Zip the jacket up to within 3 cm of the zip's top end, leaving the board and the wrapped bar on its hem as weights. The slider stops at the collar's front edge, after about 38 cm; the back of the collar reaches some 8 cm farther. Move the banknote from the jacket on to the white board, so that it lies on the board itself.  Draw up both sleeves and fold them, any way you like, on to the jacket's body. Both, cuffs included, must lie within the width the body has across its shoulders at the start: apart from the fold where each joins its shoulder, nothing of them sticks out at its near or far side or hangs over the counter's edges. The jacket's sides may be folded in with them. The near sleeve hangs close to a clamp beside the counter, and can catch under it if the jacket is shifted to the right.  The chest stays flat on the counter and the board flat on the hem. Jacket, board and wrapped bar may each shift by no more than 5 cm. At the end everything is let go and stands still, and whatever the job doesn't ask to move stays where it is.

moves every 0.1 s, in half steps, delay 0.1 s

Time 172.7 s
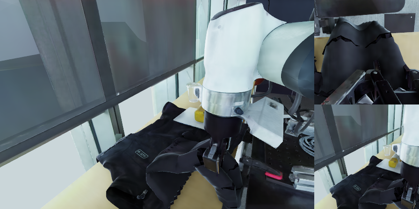C524 R530580321499600500442500418035e612432324

R518478502499494498490
R518484502498494497490
R518486502498494497490
R518486502498494497490
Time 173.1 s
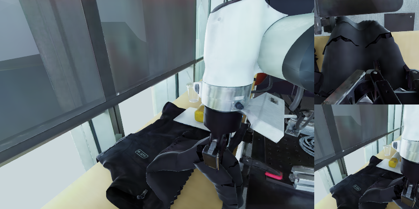C524 R530579321500600500442500418035e613431324

R517486503
R514488503
R510492501
R506496498
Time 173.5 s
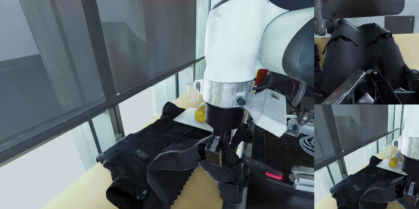C524 R532577321501600499444500417034e615431324

hold
hold
R498504501
R496504501
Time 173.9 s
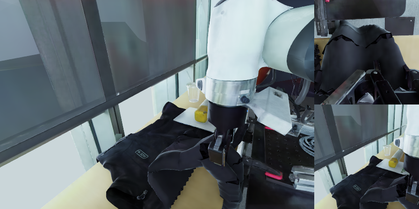C524 R533577321501600499445500417034e616430324

R496504501
R496504501
R496504501
R496504501
R496504501
R496494501
R494484502
R493474504
R493464504
R493456504
R495454503
R497462502
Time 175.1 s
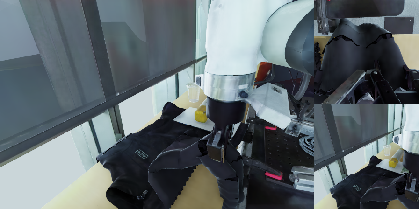C524 R532573321501600499445500417034e618429324

R498474501
R500482500
R500488500
R500490500
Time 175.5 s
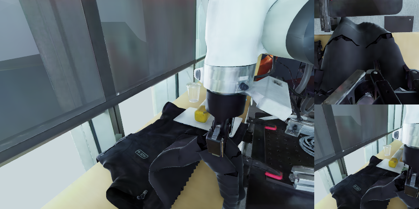C524 R532571322501600499445500417034e620428323

R500490500
R500490500
R500492500
R500496500
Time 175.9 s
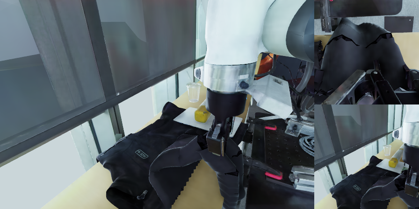C524 R532570322501600499445500417034e620428323

hold
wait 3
R500490500
R501478497
R501464497
